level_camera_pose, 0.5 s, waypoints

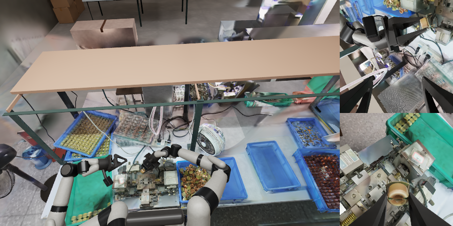R -186 1048 473, -64 67 -39, -72 -34 60, 27. L -282 892 446, 73 57 38, -64 77 7, 62. Camera 1288, -2 74 67, 100 3 0
R453762368436567461428466560027 L430723361573557538436577507062

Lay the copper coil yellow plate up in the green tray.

R452745370414512450450459576017 L430723361573557537436577507063
